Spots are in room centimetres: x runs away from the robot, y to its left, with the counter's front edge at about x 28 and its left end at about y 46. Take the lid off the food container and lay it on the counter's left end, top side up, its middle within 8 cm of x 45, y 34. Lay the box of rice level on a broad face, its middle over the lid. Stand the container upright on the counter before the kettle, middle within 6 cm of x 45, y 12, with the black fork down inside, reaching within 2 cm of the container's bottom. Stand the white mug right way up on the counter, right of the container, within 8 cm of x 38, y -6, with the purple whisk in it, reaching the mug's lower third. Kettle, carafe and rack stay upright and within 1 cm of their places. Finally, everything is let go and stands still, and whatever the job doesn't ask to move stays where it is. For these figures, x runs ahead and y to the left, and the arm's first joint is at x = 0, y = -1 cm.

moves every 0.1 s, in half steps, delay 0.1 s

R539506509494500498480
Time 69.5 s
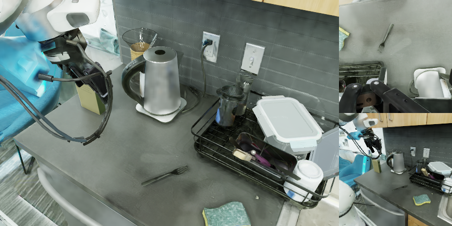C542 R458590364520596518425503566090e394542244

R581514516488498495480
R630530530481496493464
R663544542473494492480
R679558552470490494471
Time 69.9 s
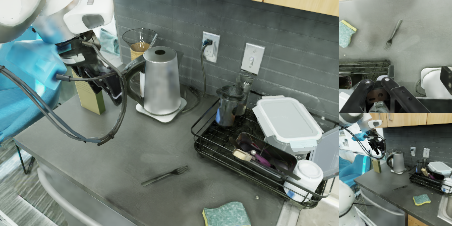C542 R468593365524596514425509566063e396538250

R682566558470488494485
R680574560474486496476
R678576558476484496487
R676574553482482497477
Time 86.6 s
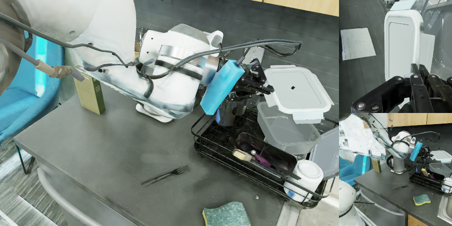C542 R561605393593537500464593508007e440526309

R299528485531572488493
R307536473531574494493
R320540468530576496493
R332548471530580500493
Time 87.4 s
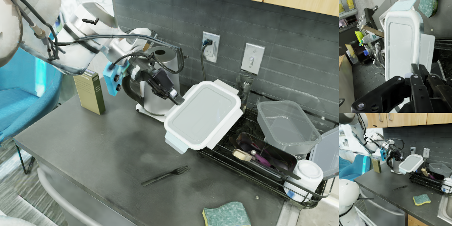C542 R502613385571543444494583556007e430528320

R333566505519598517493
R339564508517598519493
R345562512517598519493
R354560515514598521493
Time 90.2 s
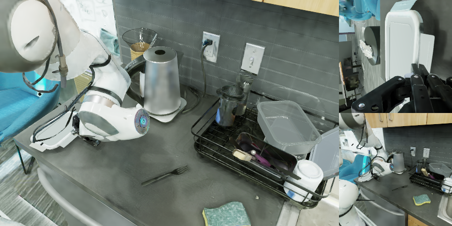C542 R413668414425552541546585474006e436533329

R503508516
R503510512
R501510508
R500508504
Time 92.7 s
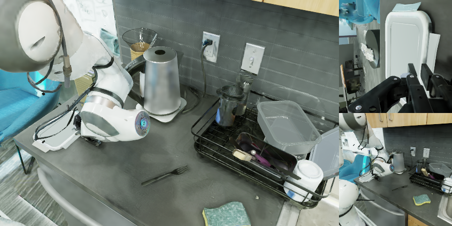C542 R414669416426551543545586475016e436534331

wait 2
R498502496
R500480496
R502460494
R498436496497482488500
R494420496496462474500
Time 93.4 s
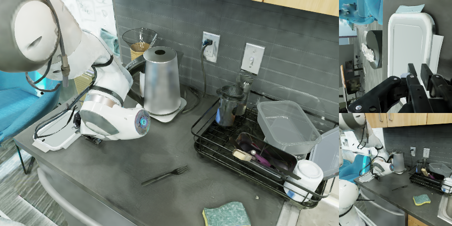C542 R414667416426551543546586476016e436533329

R490410505495442458500
R486408521498432446500
R483412537501428438509
R482418547503426436509
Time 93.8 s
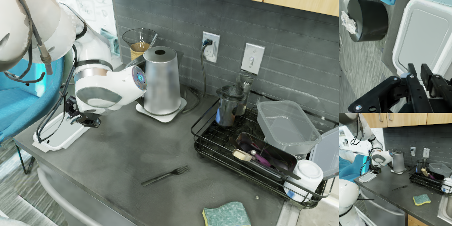C542 R412653415428567519567574493016e432528320

R482422557501426434518
R481422563501428434511
R482422573499428432519
R486422581499430432511
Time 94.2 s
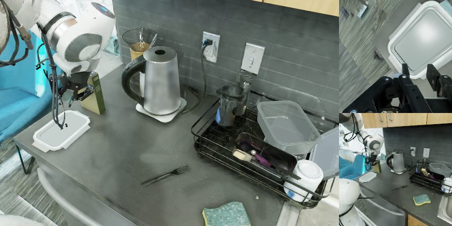C542 R409639420453588496585546526034e427527317

R491432596495430431521
R496444612493430429512
R506466629489430431523
R511486641485430433513
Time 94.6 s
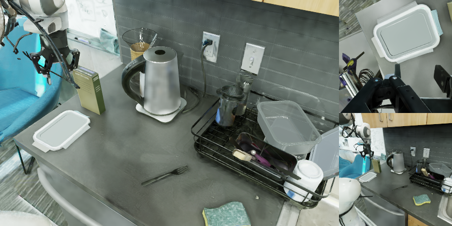C542 R408624427493599485579515559055e422529322

R523514648479430436520
R535536651472428440510
R544558632472440450509
R550572612473452460500
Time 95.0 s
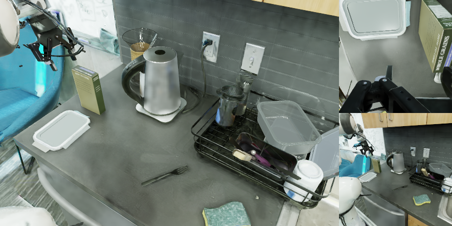C542 R411621443533592481554497584075e415540339

R538560579482470477500
R528538554489484487500
R515516535494492494500
R510504525496496496500
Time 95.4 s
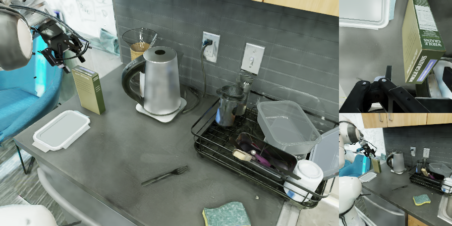C542 R416628452547586479541499591076e410552351

R506506521498496496500
R506512521496496496500
R507518519
R505516516
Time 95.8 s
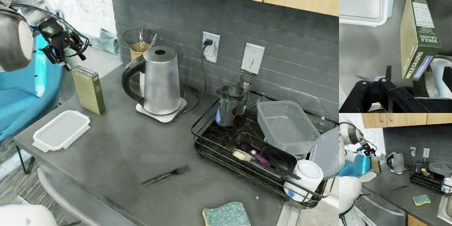C542 R416627453548585479540500592076e410554352

R501510512
R499500508
R500494502
R500492498
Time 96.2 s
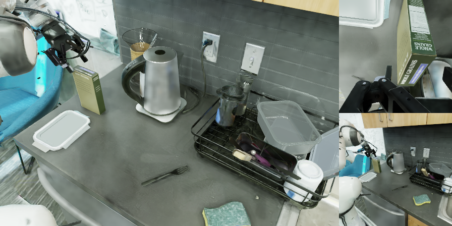C542 R417630455549584479539500592076e409557355

R500494496
R500498494
R500498494
R500498494
R500498494
R500498494
R500498494
R513520485500502502500
R526542478500504502500
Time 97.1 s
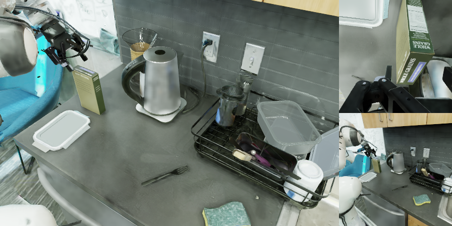C542 R417629455549584479539500592076e410557355

R532556476
R536560477504504502500
R523542482504506502500
R511522485506506502500
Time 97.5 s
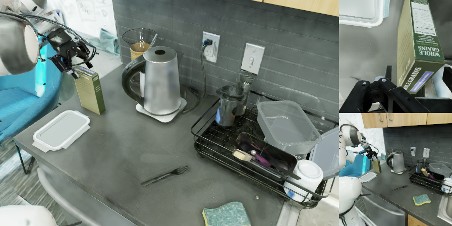C542 R421636453550584477539502592076e411556354

R501506492506506502500
R494500496506504502500
R494500498506506502500
R494502498506506502500
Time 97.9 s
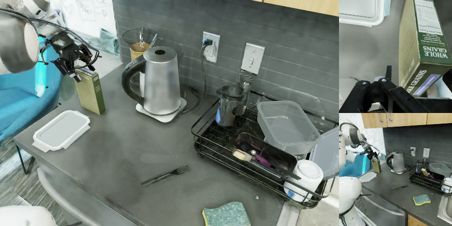C542 R423638452550584477539502592076e412555353

R494504498506504502500
R496504498
R496504498
hold
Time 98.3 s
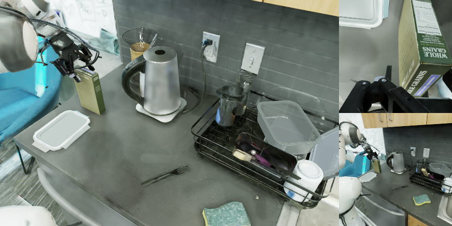C542 R422638452549584479541499591076e412553352

hold
hold
hold
hold
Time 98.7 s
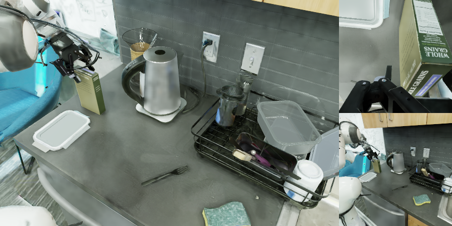C542 R422638451549585479541499591076e412553352

hold
hold
R500500502500500500460
R500500502500500500460
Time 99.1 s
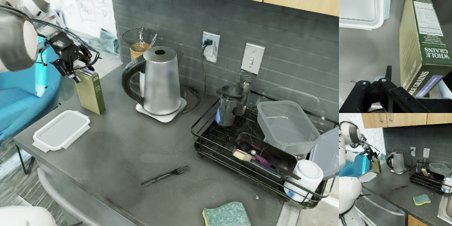C542 R422638451548585479541500591076e412553352

R500500502500500500460
R500500502500500500460
R500500502500500500460
R500500502500500500465
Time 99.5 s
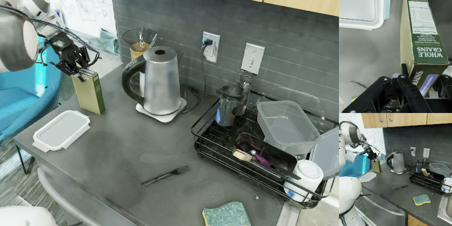C542 R422638451548585479541500591032e412553352

R500500502500500500472
R502500502500500500472
R502500502500500500472
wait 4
R500486502
R500470502
R497452490500504502490
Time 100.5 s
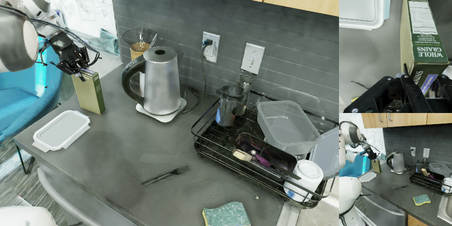C542 R422638452548585479541499591028e413553352

R492438477502506504490
R477434438506522521490
R463434405513536537490
R461450381514550551490
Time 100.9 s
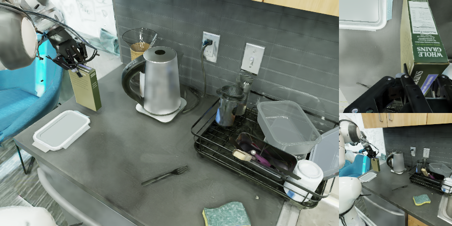C542 R419632450541589478547500588028e414549349

R464464367516558559490
R472488368513562563490
R477506374509564565490
R480522386503564564490
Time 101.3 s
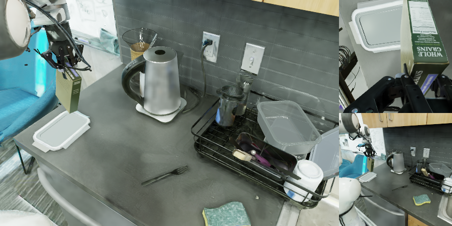C542 R412627436501597478569515571028e422536335

R482532398499564564490
R487538413495564566490
R490540425493562568490
R497540436489558567490
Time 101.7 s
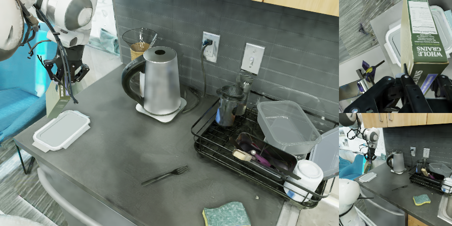C542 R409632423459590483579544542028e427529323

R500540444487558567490
R499538454485556569490
R497540460481554571490
R497544466478552573490
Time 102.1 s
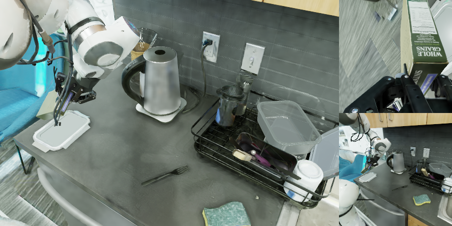C542 R409639416426567497566574512028e432529322

R498552474476552574490
R500562480477544566490
R499568484479538561490
R497562492489524541490
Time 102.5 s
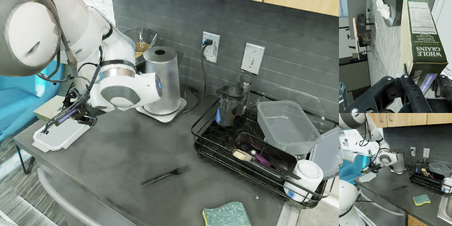C542 R409647412408538514536592485028e439533328

R494552496496512524490
R492538499501502512490
R492526503504498506490
R493512508506498504490
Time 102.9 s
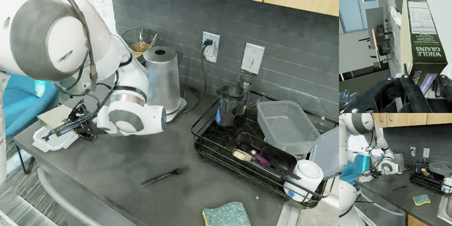C542 R409657410406527520522595477028e444539335

R496510506
R496508506
R496508504
R496508504
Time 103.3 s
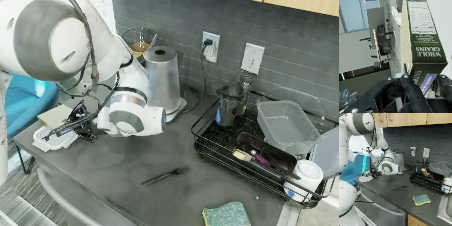C542 R409657411406526521522595478028e444540336

R496508504
R496506504
R496504504
R498502502
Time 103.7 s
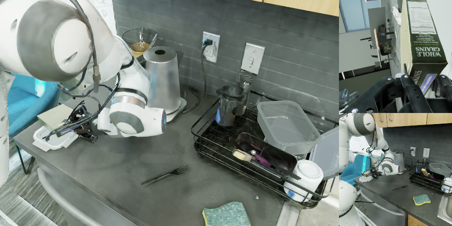C542 R409658411405525521521596479028e445541337

hold
hold
hold
hold
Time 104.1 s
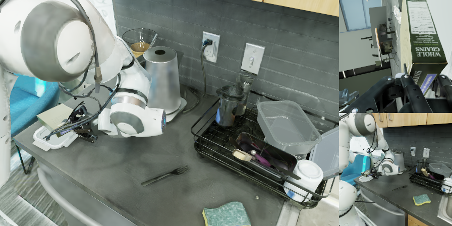C542 R409658411405524520520596480028e445542338

hold
hold
R500498498498500500518
R500498498498500500518
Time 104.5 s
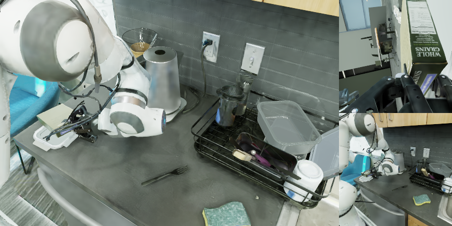C542 R409658411405525520521596480028e445542338

R500498498498500500518
R500498498498500500514
hold
hold
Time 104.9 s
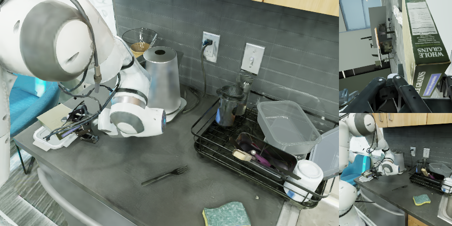C542 R409658411405525520521596480046e445542338

hold
hold
hold
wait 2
R492504503487500485516
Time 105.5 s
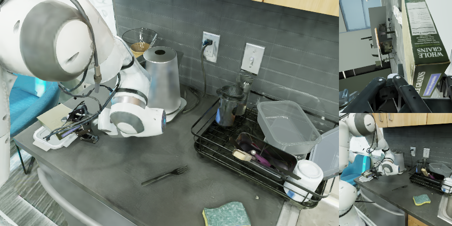C542 R409658411405525520520596479046e444541338

R481510509472500472516
R484514503467498463525
R488510493469496462512
R514506473478496470512
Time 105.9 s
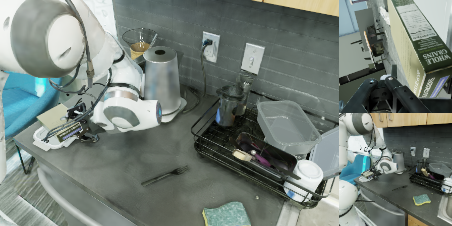C542 R407661413408537516530589466066e441540337

R538506455484498477500
R561492440497494484500
R573474435507488488500
R582456444529466490500
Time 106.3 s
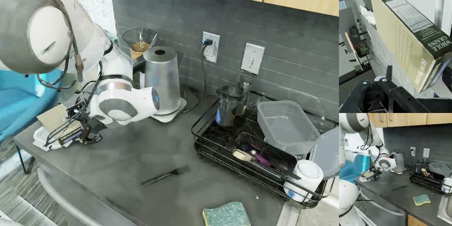C542 R411662409413548510541582460074e439536333

R588444452551446492500
R591446463565434491500
R592454475573428489500
R592462479575426488495
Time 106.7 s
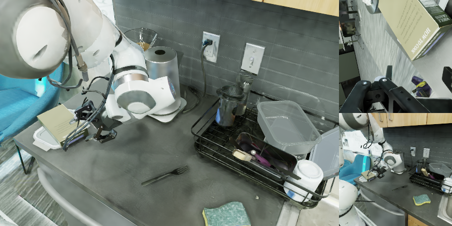C542 R424655401414551500550586491074e441534329

R592464479575426486495
R592464477575426486492
R594460475577428484500
R598458473578428482494
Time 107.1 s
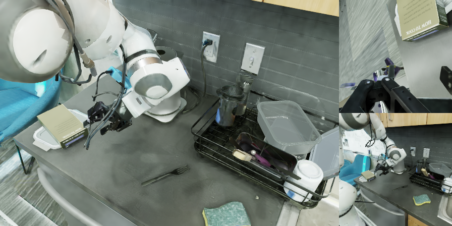C542 R437650398420559489550576541068e443533326

R600456471578428480500
R603456470576428478494
R606456472576428474500
R610458472574428472495
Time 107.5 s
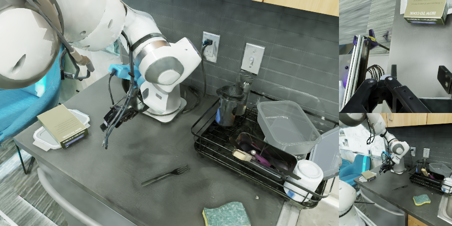C542 R452643394430570487534548581062e442530320

R612460472574426470500
R617462469573426469495
R619464465571424467500
R623464463567422465494
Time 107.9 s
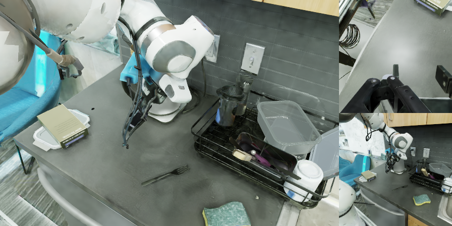C542 R469637392445583494505511599057e440527311

R625462465565420463500
R629462468561420460494
R635464470557418460500
R641466470551416456494
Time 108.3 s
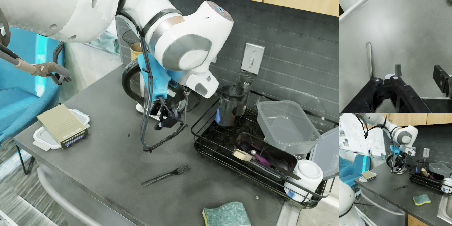C542 R489631388461592505467481592051e438524304

R646468473548414453500
R654468478542414449494
R660468482538412447500
R669468489532414444494
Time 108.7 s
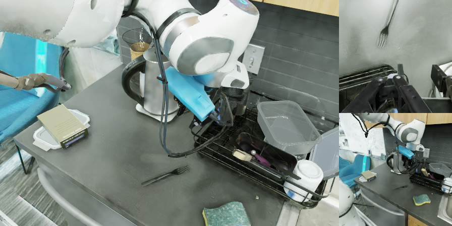C542 R511626384478596517429472564045e438524300

R677470493529414440500
R682480502523418438500
R686492510519422435500
R673508521516432441500
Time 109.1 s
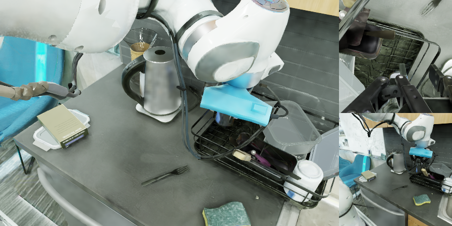C542 R535620382498596528404491526040e440524300

R662518526512440445500
R636530530509454455500
R616538533507464462500
R578530528504476474500
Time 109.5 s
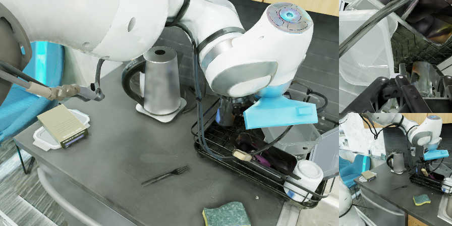C542 R556622383514592537401515500040e446527305

R550520524501484484500
R531508520501488490500
R523500518501490492500
R521498514500492494500
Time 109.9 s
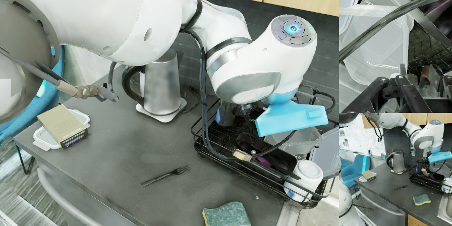C542 R561625385518591538403522494040e450529309

R519502511500492494500
R517504509500494496500
R514508507
R510506505
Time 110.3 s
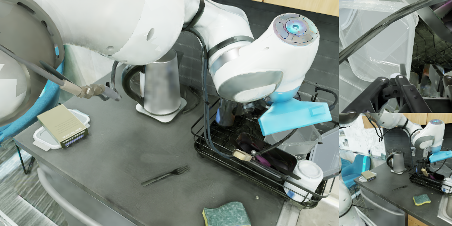C542 R563624386518590539403524491040e451529309

R504504502
hold
R498496500
R496496500
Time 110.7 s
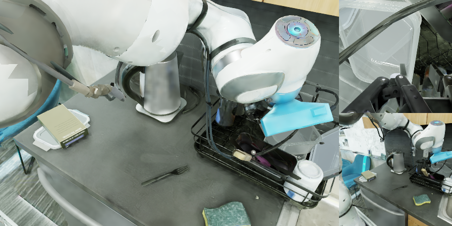C542 R564625387519590539403524491040e452530311

R496496498
R496498498
R496498498
R496498498
R496498498
R496498498
R501524508
R509550517500496500500
R512568523
R518580525
R522578526
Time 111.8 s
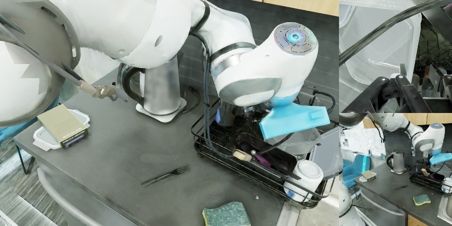C542 R564630389518590540403524490040e454531313

R524570528
R522546522
R519526515
R515510509
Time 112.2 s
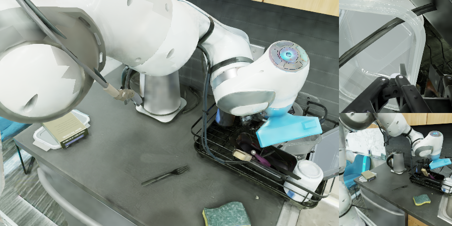C542 R565639391518590539403523489040e457534317

R514504507
R510502505
R506506504
R502506502
